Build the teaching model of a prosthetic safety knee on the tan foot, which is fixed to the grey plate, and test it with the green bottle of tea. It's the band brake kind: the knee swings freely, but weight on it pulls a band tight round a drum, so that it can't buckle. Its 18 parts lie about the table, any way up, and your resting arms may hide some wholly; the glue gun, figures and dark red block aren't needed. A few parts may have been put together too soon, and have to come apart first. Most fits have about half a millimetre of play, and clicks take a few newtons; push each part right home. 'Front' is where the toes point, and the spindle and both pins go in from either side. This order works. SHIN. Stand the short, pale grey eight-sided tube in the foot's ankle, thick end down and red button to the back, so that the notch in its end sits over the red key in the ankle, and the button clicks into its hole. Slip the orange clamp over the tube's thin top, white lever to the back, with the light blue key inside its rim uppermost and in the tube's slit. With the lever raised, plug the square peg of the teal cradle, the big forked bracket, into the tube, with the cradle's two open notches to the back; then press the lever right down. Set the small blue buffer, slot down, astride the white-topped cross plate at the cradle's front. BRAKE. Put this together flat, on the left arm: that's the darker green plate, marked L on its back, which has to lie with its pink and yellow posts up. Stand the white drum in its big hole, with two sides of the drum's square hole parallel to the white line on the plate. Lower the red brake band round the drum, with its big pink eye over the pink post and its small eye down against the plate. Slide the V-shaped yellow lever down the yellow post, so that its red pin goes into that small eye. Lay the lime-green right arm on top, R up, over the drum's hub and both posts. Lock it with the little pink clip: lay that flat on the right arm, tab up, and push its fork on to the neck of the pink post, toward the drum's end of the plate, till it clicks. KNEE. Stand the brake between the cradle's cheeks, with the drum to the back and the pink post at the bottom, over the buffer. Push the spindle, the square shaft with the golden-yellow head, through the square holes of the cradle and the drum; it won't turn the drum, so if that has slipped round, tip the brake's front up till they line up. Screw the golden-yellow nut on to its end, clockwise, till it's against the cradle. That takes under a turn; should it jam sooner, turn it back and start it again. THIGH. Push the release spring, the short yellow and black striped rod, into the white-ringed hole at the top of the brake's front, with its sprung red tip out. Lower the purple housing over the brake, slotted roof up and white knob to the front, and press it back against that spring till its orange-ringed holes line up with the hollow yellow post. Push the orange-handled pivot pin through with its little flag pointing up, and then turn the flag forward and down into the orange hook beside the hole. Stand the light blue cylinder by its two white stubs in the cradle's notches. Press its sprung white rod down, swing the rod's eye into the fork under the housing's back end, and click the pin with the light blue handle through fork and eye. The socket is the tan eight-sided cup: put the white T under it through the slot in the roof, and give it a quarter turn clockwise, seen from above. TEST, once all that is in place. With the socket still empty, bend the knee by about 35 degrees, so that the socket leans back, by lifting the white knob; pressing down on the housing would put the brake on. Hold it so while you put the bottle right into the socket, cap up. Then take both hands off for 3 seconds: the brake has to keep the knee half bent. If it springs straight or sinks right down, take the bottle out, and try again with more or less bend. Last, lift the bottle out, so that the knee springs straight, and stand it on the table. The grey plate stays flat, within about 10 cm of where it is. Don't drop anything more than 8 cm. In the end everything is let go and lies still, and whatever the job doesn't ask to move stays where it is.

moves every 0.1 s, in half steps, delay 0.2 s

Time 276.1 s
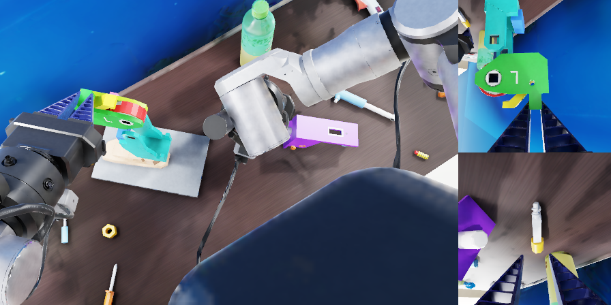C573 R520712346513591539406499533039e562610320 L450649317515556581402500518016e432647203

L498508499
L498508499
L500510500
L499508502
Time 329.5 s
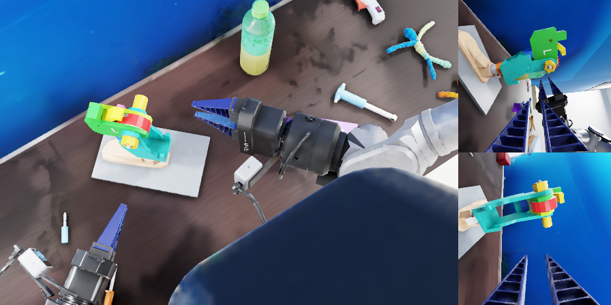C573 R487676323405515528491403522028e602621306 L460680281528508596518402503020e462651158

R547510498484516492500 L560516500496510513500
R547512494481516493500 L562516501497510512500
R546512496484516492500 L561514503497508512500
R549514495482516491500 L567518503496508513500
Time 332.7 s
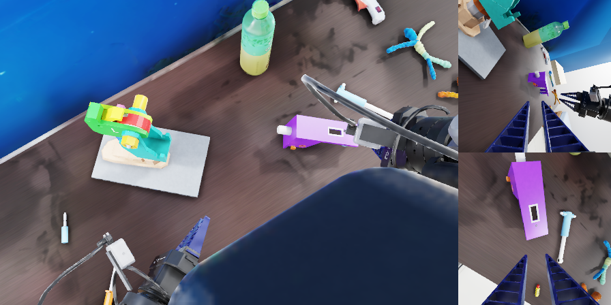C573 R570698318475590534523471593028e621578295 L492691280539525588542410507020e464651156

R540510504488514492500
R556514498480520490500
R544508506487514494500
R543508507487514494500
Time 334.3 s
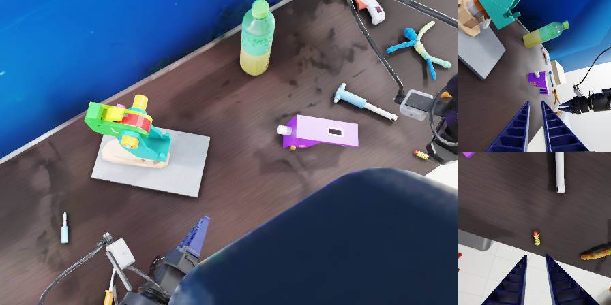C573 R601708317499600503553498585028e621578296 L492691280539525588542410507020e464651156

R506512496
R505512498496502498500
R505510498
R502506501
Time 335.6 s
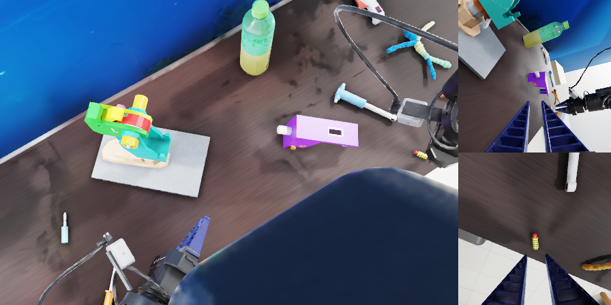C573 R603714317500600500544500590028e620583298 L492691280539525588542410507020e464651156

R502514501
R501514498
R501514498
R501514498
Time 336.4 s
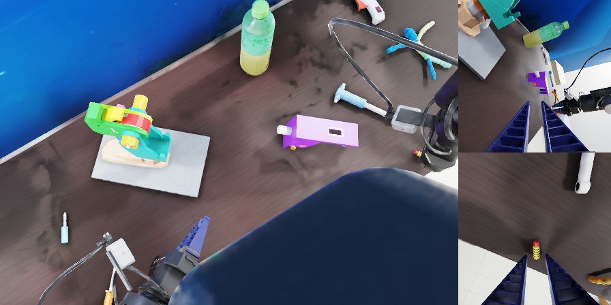C573 R603720317500600500542500591028e620588299 L492691280539525588542410507020e464651156

R501502498500500500484
R501502498500500500493
R501502498500500500493
R501500498500500500493
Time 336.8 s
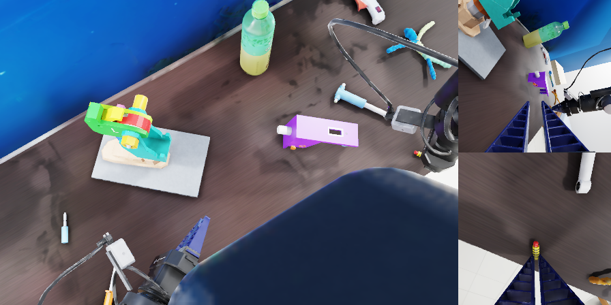C573 R603720317500600500542500591008e620589299 L492691280539525588542410507020e464651156

R501500498
R501502498
R501502498
R501500498
R496480498 L508504524
R493458497497500501493 L517508548502498501500
R468454493493498505493 L514506536
R443462490490494511493 L506504510
R428476488489494515493 L501504498
R431484487487494514493
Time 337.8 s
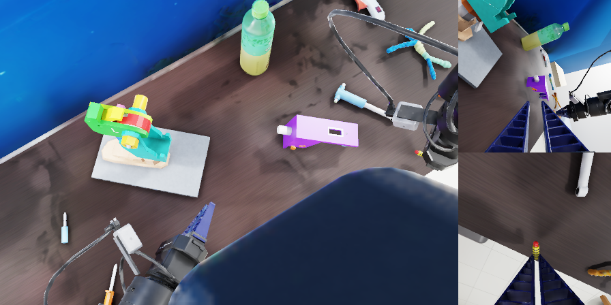C573 R601714316499600497542503591008e620584298 L494691286539524589543410506020e465654161

R431488487487494514493
R430488489487494514493
R429488486487494514493
R429488486487494514493
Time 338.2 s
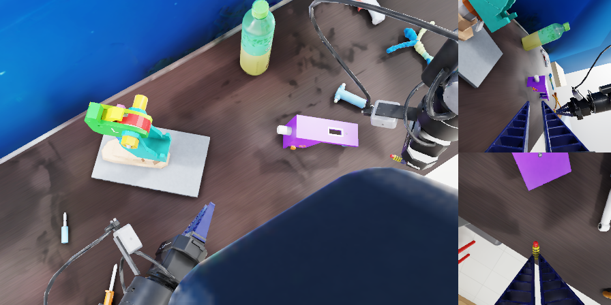C573 R585710312488598486536518591008e619585300 L494691286539525589543410506020e465654161

R431488487487494514493
R428488488487494514493
R429488486487494514493
R429488486487494514493
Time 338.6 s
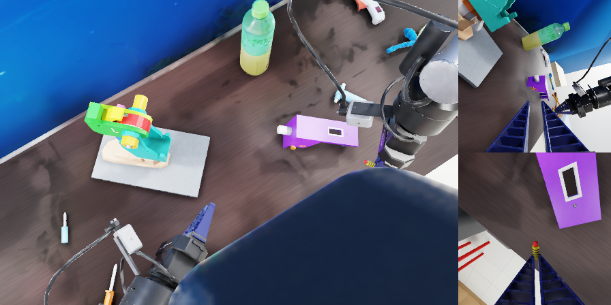C573 R572708309480595476531529590008e617589302 L494691286539525589543410506020e465654161

R429488486485494513493
R430488489485494513493
R430488489487494514493
R429488486487496514493
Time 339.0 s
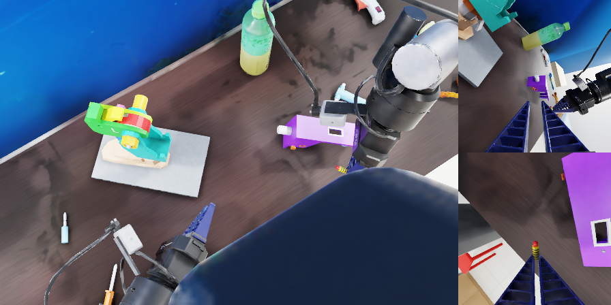C573 R556705304472589464523543587008e612595306 L494692286539525589543410506020e465654161

R429488486487496514493e478544509
R431488487487494514493e476546508
R430488484486494515493
R432488485487494514492
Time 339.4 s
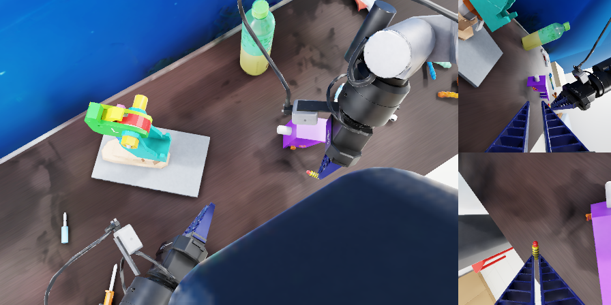C573 R544703302466583455517552584008e608602309 L494692286539525589543410506020e465654161

R431486487487494514492
R429486486485494513492
R431488487485496513492
R430488489487496514493
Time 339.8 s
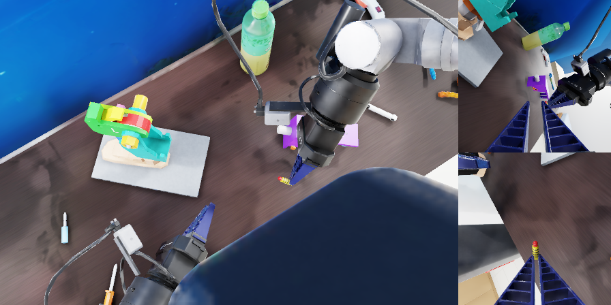C573 R530701298460574445507562578008e602610311 L494692286539525589543410506020e465654161

R431488487487496514492
R435488487487494514492
R459492494492496507492
R466494497495498506492
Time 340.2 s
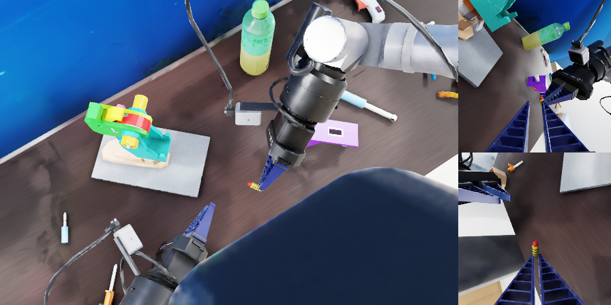C573 R514698294456562435497571570008e591619313 L494692286539525589543410506020e465654161

R467492495493498505492e476524495
R468492493493498505492
R475494497495500506492
R480496495496498505492
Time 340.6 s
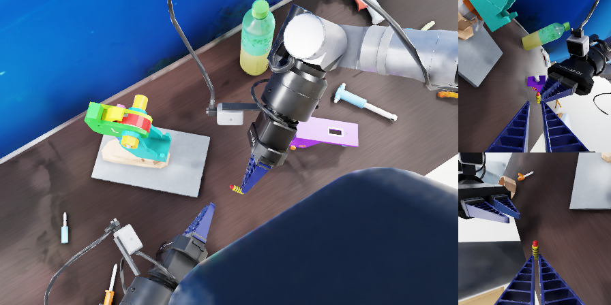C573 R507697292454557431492574567008e584624313 L494692286539525589543410506020e465654161

R482496496
R486496498498500504492
R488498497496500503492
R488498497
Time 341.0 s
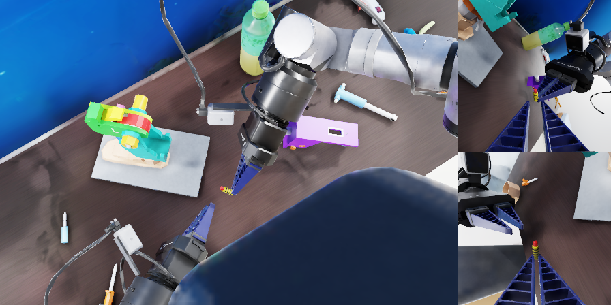C573 R503696291453554430489576565008e581626312 L494692286539525589543410506020e465654161

R486496498496498503492
R489496499
R494498499
hold
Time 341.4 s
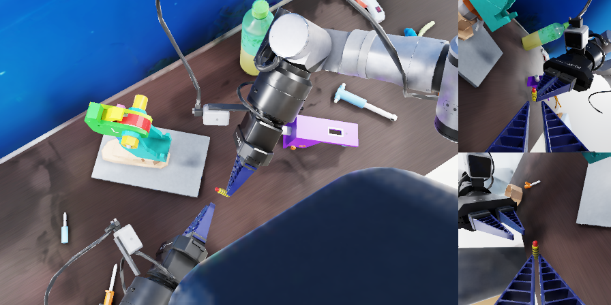C573 R500696291453551428488577563008e579627312 L494692286539525589543410506020e465654161

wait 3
L506506512
L511512519499500497500
L512512521
L506506512
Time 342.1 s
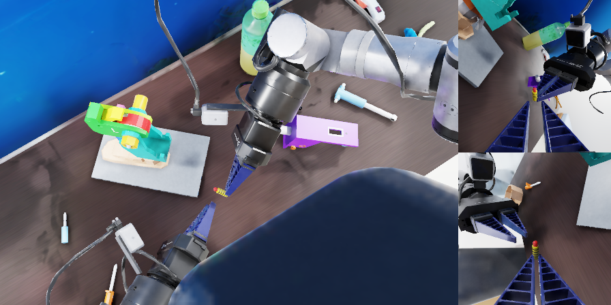C573 R500696291453551428488577563008e578627312 L495693287539525589543410507020e465654162

L506502512
L505502513
L507500514
L505502513
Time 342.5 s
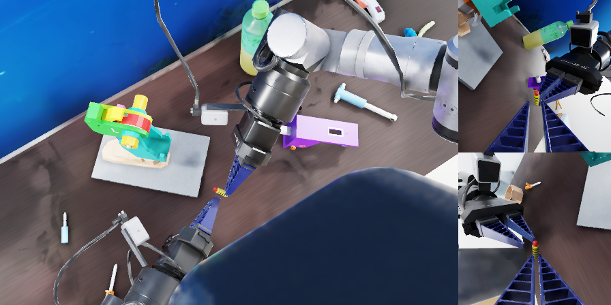C573 R500696291453551428488577563008e578627312 L496694290539525589542409507020e466656165

L505502513
L505502513
L505500509
L502500505500500500480
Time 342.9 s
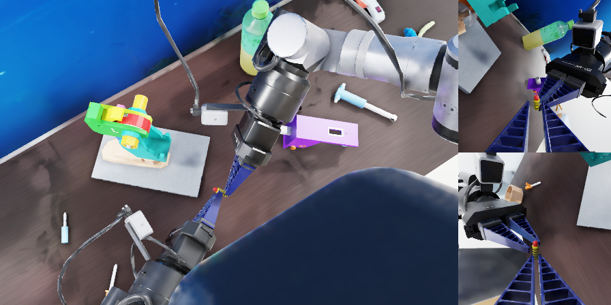C573 R500696291453551428488577563008e578627312 L497695292539525589542409507020e467657167

L499500502500500500480e488500503
L499498502500500500491e488500503
L499498502500500500492
L499498502500500500492
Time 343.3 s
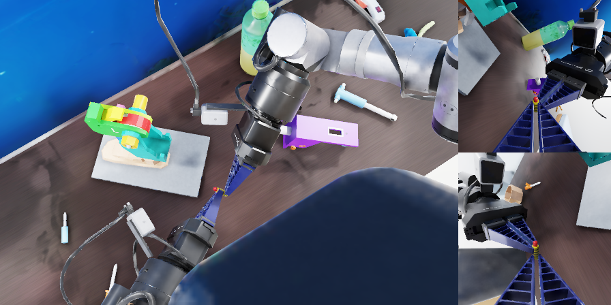C573 R500696291453551428488577563008e578627312 L498695293539525589541409507008e467657168

L500500500500502500492
hold
hold
hold
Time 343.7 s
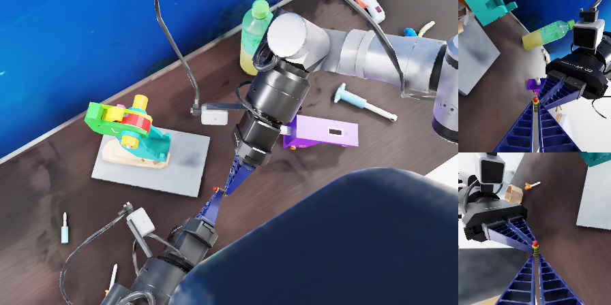C573 R500696291453551428488577563008e578627312 L498695293539525589541409507008e466657168

hold
R502500501500500500514
R502502501500500500512
R502502501500500500509
hold
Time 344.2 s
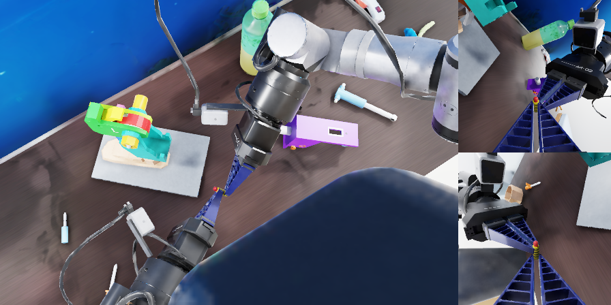C573 R500696291453551428488577563009e578627312 L498695293539525589542409507008e466657168

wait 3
R514490518 L471494506486496498492
R526480534504500500500 L440490509471492495492
R520486532 L446482512480492499492
R527494526512502499500 L447480514480492499492
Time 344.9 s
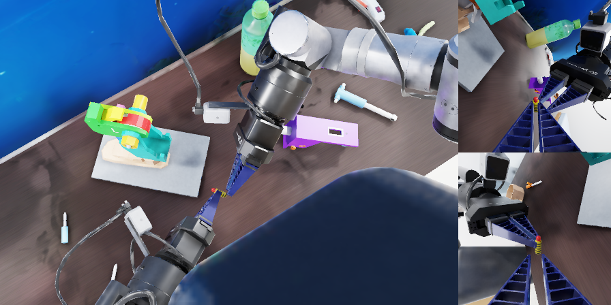C573 R502695293453551428487577563018e579626312 L495696293539531587539409515008e465657169

R544500528519504498500 L441486512471492495492
R537502524517504497500 L447480514483494499492
R540506519521504497500 L450482512480494499492e462502533
R554512526530508497500e576468485 L439488511470492497492e446498547
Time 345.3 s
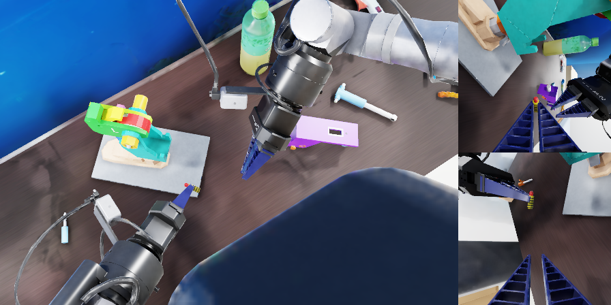C573 R508693299452558434489571570018e587621313 L484693295536546582536413533008e463659173

R548510521521506497500e558478486 L448482515482496500492
R542508514521504497500 L450486512480496499492
R553512528531506495500 L438490508469492494492
R545508517522504495500 L447486513480494499492
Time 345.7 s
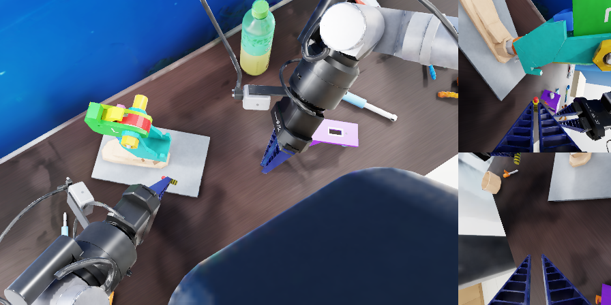C573 R517695303451569447494558581018e598616311 L474691296534558574532419549008e454658181

R542508514521504497500 L450486512480494499492
R554512526530508497500 L440490509469492494492
R547510518521506497500 L447486513481494498492
R543508512521504497500 L448488511480496499492
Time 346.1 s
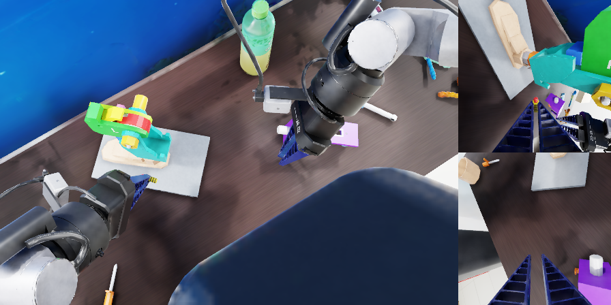C573 R527698309451579463498541591018e608607308 L464689297533570563527429565008e446656191

R554512526531506495500 L439490506469494496492
R547510514522504495500 L445484513479494499492
R517504497507500499500 L448486511482498500492
R504500497 L439486506477500502492
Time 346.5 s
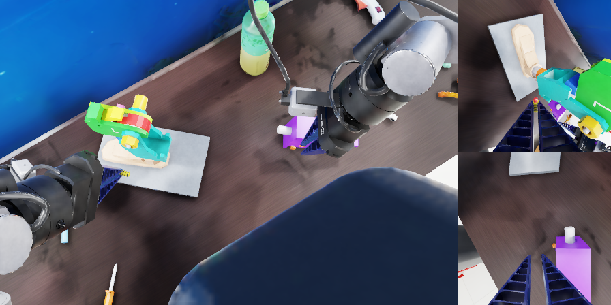C573 R536700314452586481503523597018e615598304 L453687299532580551523441578008e436650204

L432480512478500505492
L436478514480502504492e454432555
L433478515480502504492e455422556
L436480514482502505492
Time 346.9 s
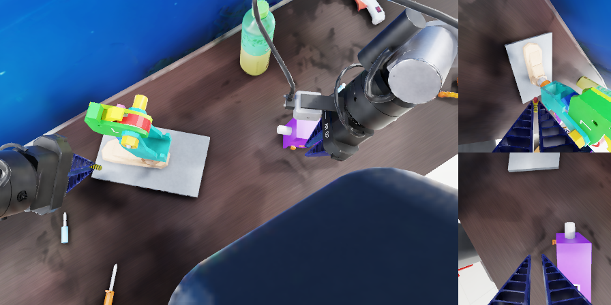C573 R537700313452586482503522598018e616597303 L442684301532587538524454586009e430641215

L465470523497500501492
L484460534510494498492
L503452546524490496492e488496483
L517448548533490496492e491510469
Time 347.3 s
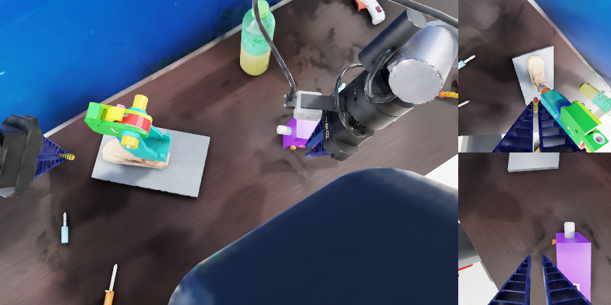C573 R538700313452586483503521598018e616597303 L432679304530590532525460588009e424630222

L517472526521496497492
L516476523520496496492
L516472527521492497492
L518472527520494496492
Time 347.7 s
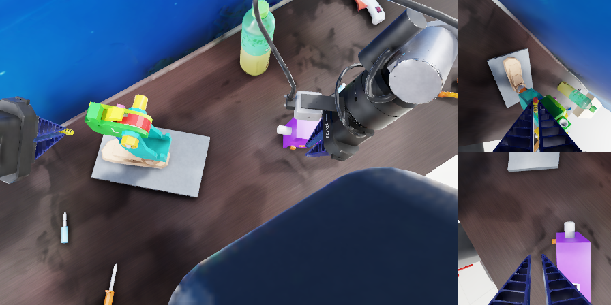C573 R538700313452586483503521598018e616597303 L434670312530582548519445581009e423631219

L515480520515496496492
L514486513512496499492
L516490508509498500492
L517490506507498499492
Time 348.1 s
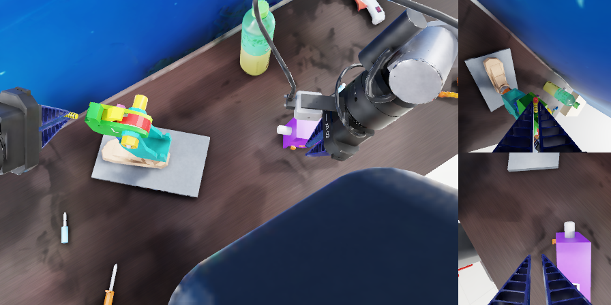C573 R538700313452586483503521598018e616597303 L437666317530575559515435575009e424634216

L513492506
L511494505505498498492
L511494505505500498492
L511494505505498498492
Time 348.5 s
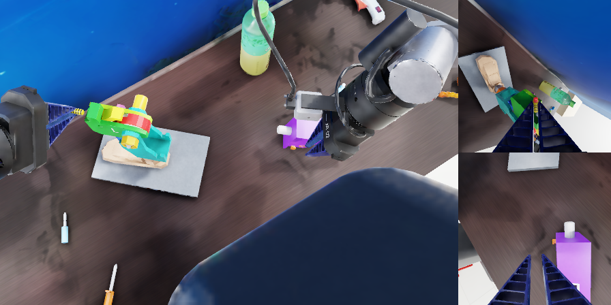C573 R538700313452586483503521598018e616597303 L440664318529573562513432572009e425636215

L510492507
L507496503
hold
hold
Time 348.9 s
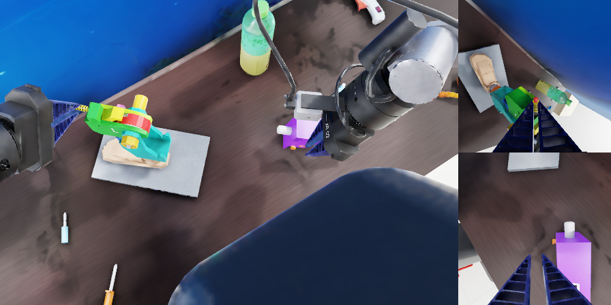C573 R538700313452586483503521598018e616597303 L442663319529571564512431571009e426637215

hold
L501502503503502499492
L502504501502502496492
L503504499
L504502500
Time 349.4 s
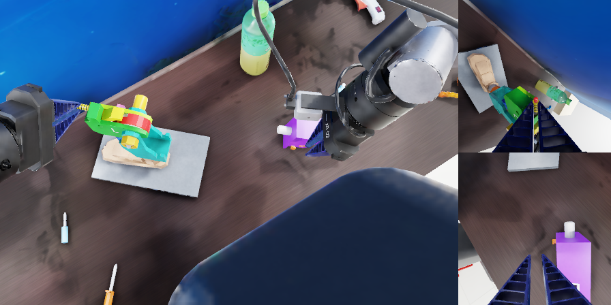C573 R538700313452586483503521598018e616597303 L442663319530570565513430570009e426638215

L507500499
L509500500
L509500500
L510502498
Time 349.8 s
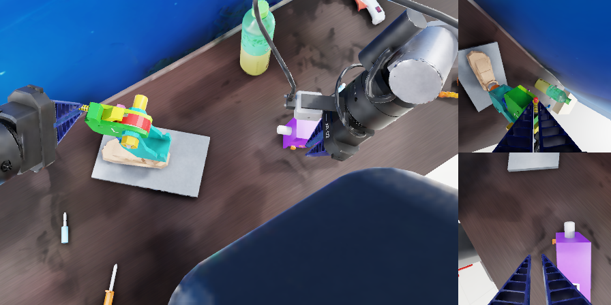C573 R538700313452586483503521598018e616597303 L443663319531570565511430570009e427638214

L510502498
L510502498
L509500500
L509500500
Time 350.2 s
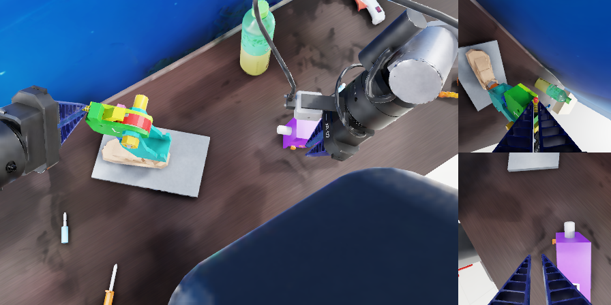C573 R538700313452586483503521598018e616597303 L444663318531570565511430570009e427639214

L510500498
L510500498
L507500499
hold
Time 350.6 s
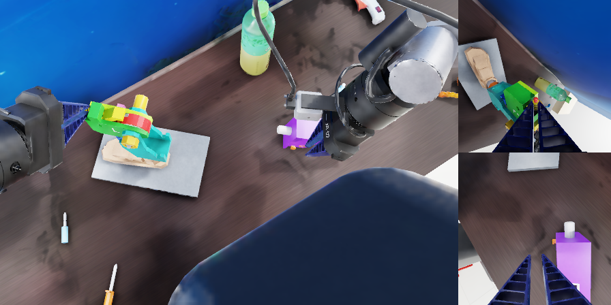C573 R538700313452586483503521598018e616597303 L446663318531570565511430570009e427639214

hold
hold
L502502501502502501514
L500502500502500501505
hold
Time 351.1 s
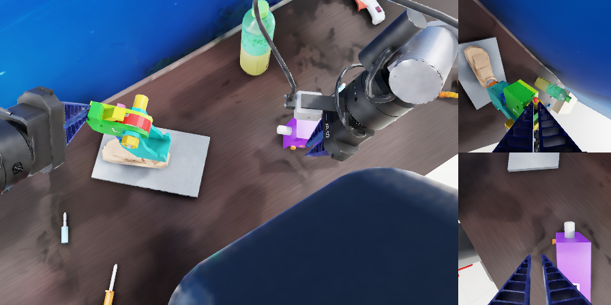C573 R538700313452586483503521598018e616597303 L446663318531570565512430570009e427639214

hold
hold
hold
hold
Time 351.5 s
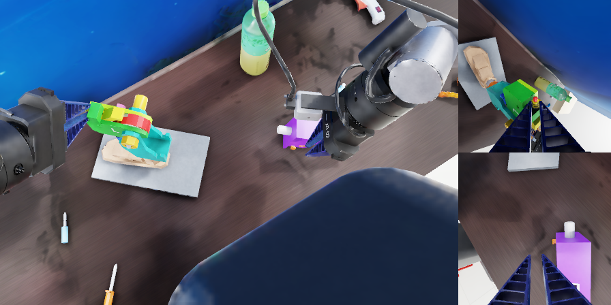C573 R538700313452586483503521598018e616597303 L446663318531569565512429570014e428640214

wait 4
Le522516515
Le543530525
Le553532532
Le560530537
Le554524535
hold
